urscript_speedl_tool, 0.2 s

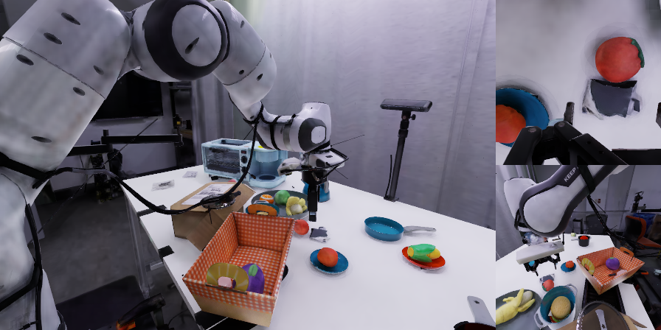R 195 369 705, 1 100 -2, 30 2 95, 80. Camera 446, -1 27 96, 100 4 0

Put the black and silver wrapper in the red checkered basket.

speedl(in_tool([0.004, 0.001, 0.001, 0.00, 0.00, 0.01]), a=5)
rq_move(24)
